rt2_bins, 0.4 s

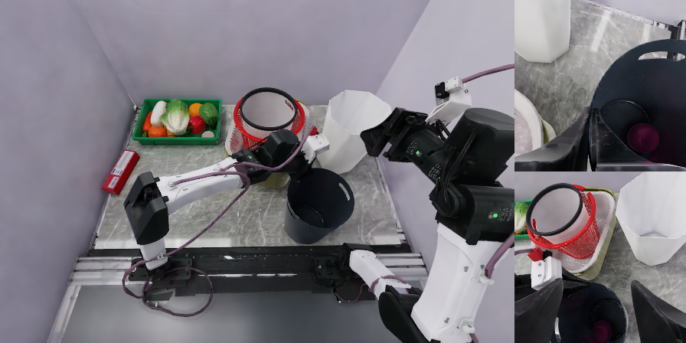R 210 -280 467, 94 14 -31, 7 -97 -24, 73. L 250 -178 246, 26 -87 -42, -94 -32 8, 5. Camera -124 6 864, 51 -2 -86, -1 -100 2

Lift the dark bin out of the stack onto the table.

0 128 128 128 128 128 128 44 128 128 128 127 127 128 255
